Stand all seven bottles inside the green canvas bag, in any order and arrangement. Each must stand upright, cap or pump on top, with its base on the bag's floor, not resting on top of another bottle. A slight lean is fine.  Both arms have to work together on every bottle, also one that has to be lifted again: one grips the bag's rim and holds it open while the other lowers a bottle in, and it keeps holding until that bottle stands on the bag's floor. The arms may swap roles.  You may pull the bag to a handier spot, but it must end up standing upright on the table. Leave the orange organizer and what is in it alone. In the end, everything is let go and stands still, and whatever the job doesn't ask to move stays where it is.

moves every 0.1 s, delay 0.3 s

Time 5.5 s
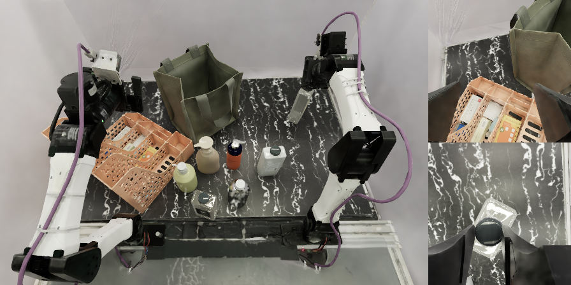C559 R588655404508575566599501488034 L434618369510524596598512487090

R530491476511484497490
R525495485512485497490
R513493499513488497490
R504488510515490497490
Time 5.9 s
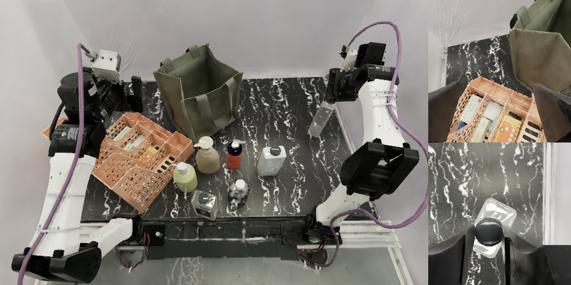C559 R604656389502578563600501495034 L434618369510524596598512487090

R498478516516492496490
R497470517517494496490
R497465517517495496490
R498465516516497496490
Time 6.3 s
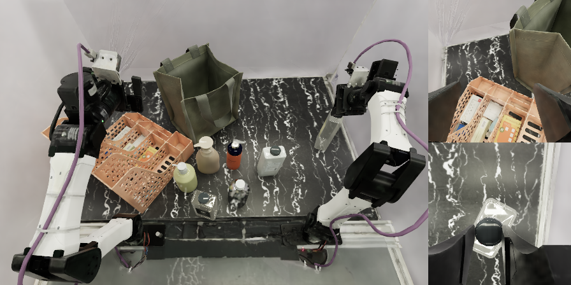C559 R610666382496581559600503502034 L434618369510524596598512487090

R498466514515497497490
R498468513515497497490
R499470512514498497490
R500476511511498497490
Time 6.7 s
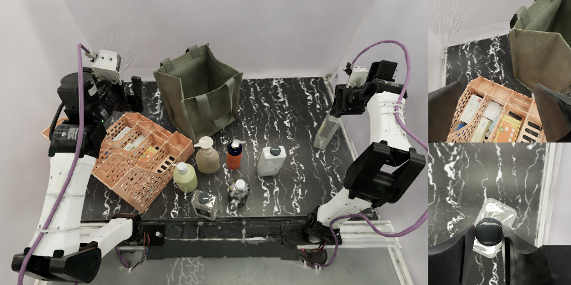C559 R610665383495579561600503504034 L434618369510524596598512487090

R501487510507499498490
R502498507
R502502505
R502503503
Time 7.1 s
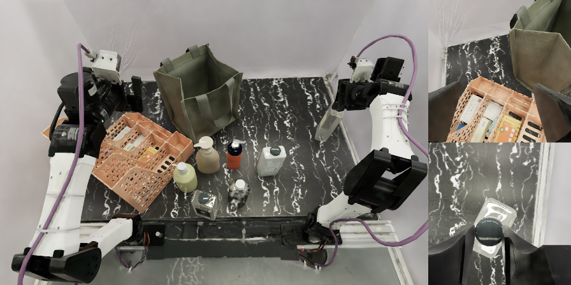C559 R609658385495572569600500506034 L434618369510524596598512487090

R501504502
R501504502
R501504502
R501514502
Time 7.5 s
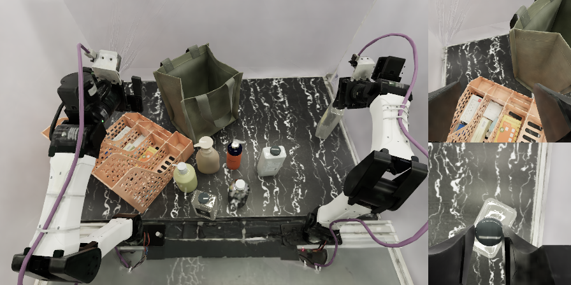C559 R609657386496570571600499507034 L434618369510524596598512487090

R501525502
R501530502
R500529500
R501521500
R502515503
R501508503
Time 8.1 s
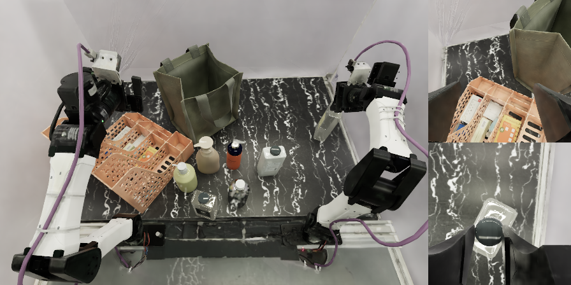C559 R609663386495571570600500507034 L434618369510524596598512487090

R501504502
R500503499500500500523
R500504498499500500523
R499504497499500500522
